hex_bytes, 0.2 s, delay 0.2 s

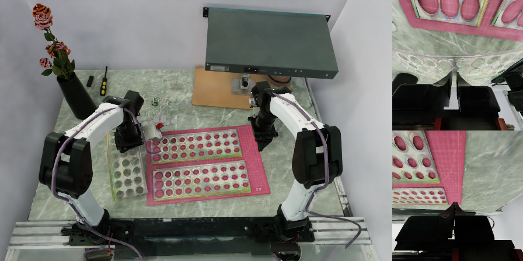R 249 861 456, 1 100 -2, 99 -1 11, 0. L -252 875 450, 0 100 -1, 23 -1 -97, 9. Camera 949, 1 85 52, 100 -1 0

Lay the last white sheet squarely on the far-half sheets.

800800800800800800FFF94A8617F77F281E62DFFF
